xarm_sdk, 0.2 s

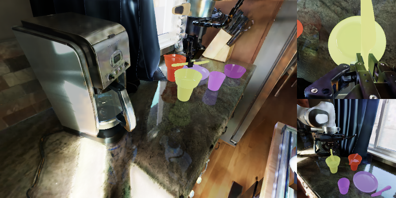R 508 7 187, 0 0 -100, -82 57 1, 16. Camera 270 537 428, 52 -60 -61, -75 -66 1
arm.set_servo_cartesian([508.2, 6.8, 187.3, 179.7, 0.0, -124.8])
arm.set_gripper_position(151)

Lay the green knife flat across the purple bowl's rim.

arm.set_servo_cartesian([496.1, -39.3, 194.4, 179.8, 0.0, -130.8])
arm.set_gripper_position(0)
